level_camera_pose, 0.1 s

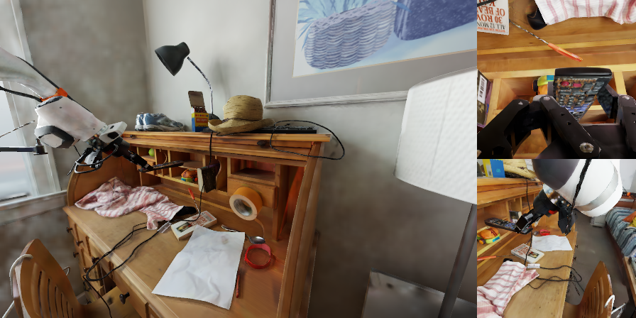R -401 166 653, 44 71 54, -77 0 63, 48. Camera 435, 0 19 98, 100 -1 0
R400541413544571554423500563048

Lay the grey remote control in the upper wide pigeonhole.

R405542420544570556422499563008
